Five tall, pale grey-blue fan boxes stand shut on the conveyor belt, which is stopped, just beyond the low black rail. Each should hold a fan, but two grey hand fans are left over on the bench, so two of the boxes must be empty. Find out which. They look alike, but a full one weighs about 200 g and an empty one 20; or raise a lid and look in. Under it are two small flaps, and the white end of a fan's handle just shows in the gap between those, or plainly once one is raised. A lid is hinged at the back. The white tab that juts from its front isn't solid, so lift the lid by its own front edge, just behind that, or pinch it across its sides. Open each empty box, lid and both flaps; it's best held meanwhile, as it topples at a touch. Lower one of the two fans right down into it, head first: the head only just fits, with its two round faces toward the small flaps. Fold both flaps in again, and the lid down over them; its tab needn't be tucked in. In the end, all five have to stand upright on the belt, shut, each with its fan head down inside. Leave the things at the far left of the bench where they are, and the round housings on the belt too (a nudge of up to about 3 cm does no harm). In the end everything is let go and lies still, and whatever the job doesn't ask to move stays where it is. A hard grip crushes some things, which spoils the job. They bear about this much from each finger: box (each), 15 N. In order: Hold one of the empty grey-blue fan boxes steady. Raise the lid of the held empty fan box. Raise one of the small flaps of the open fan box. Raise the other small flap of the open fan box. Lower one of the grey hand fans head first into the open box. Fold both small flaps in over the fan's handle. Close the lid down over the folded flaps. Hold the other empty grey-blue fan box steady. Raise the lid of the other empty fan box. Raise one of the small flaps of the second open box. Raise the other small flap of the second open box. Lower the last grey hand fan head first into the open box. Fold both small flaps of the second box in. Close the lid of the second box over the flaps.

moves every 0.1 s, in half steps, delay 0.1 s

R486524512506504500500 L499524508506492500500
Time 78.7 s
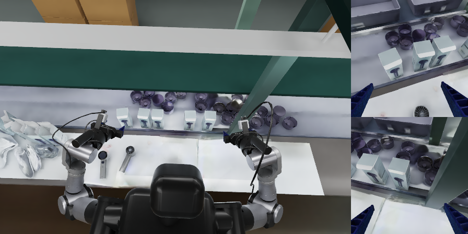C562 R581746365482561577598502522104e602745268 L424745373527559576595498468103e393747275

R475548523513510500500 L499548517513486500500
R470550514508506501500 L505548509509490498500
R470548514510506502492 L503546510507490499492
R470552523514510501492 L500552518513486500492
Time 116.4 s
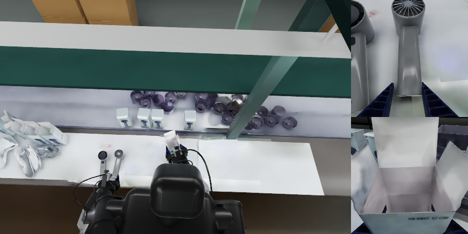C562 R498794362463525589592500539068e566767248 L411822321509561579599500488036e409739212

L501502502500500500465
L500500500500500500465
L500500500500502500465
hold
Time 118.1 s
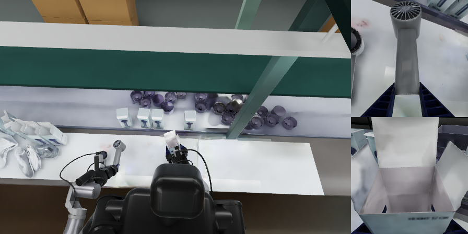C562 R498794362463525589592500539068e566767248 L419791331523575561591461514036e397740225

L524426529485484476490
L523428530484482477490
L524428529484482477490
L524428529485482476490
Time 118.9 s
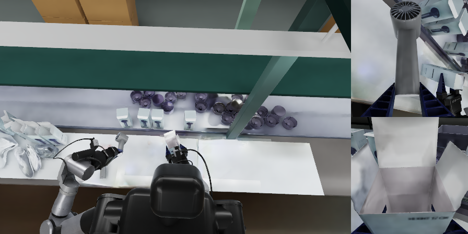C562 R498794362463525589592500539068e566767248 L431765340536580548563441551036e383737254

L538440523482480479490
L539444519482478479490
L544446518480478480490
L547450515480478480490
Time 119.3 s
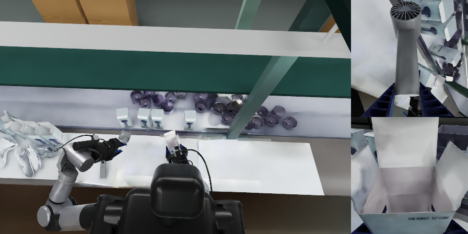C562 R498794362463525589592500539068e566767248 L439754344542580543543441568036e380731268

L550452516482478481490
L554456515479478481490
L558456514480476483490
L560458512480476483490e501452554
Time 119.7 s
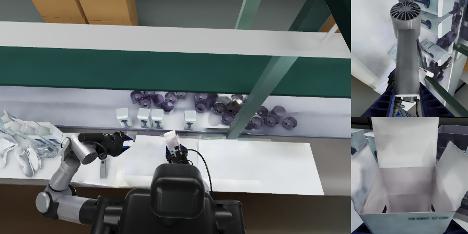C562 R498794362463525589592500539068e566767248 L449746346545580539524447581036e380725278

L562462508479478484490
L562464508479476484490
L565462509479476484490
L565462509479476484490
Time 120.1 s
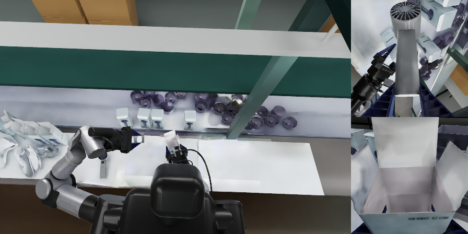C562 R498794362463525589592500539068e566767248 L463738348549581533500462593035e382716291

L564462511479476484490
L566462510479476484490
L565462509479476484490
L563462510480476483490
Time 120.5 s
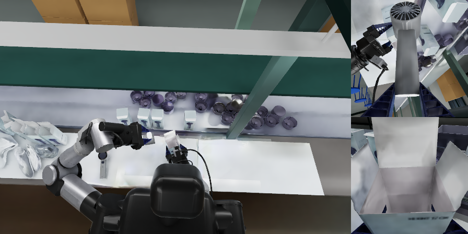C562 R498794362463525589592500539068e566767248 L476731349553580529479479595035e389711303

L564466511482478484490
L567468512482480484490
L546478508488486489490
L545494517494492492490
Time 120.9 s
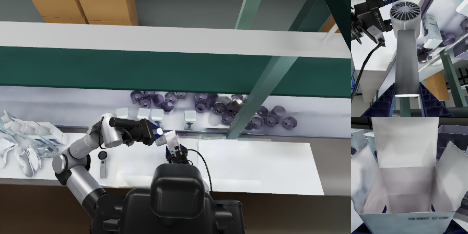C562 R498794362463525589592500539068e566767248 L488725351557578527464494593035e397710312

L557506528495494491490
L564508527495496488490
L537504516498498494490
L525514511499500496490
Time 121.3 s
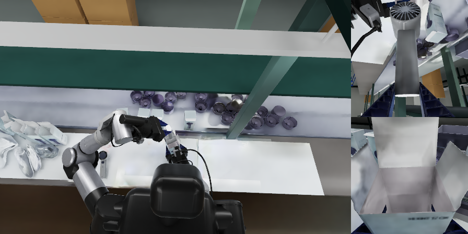C562 R498794362463525589592500539068e566767248 L498727356560575527461498592035e403712316

L523522515
L523528512
L515516508500500497490
L505516503e503520497
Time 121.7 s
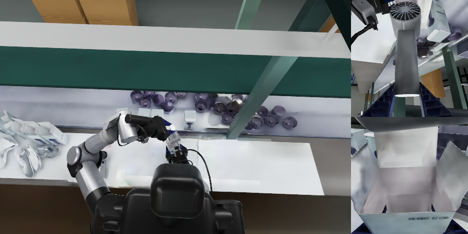C562 R498794362463525589592500539068e566767248 L503731358562574527461499592035e406715317

L500518500
L499516498
L500512500
L501510502
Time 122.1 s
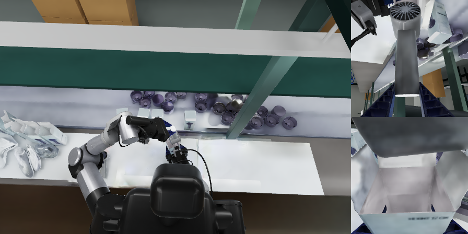C562 R498794362463525589592500539068e566767248 L502734358562574527461499592035e406718316

L502510499
L500510500
L502510499
L500510500
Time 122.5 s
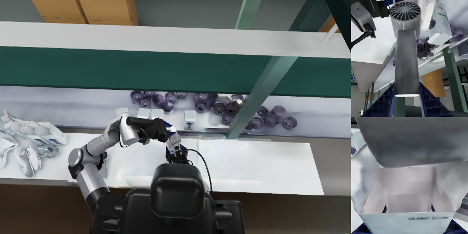C562 R498794362463526589592500539068e566767248 L503736358562573527461499592035e405719316

L499508498
L499506498
hold
hold
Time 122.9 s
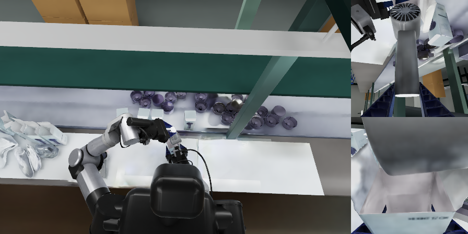C562 R498794362463526589592500539068e566767248 L503737358562574527461499592036e406719316

hold
L500502503492498512490
L500504506487498524490
L502496506493500516490
L501496504
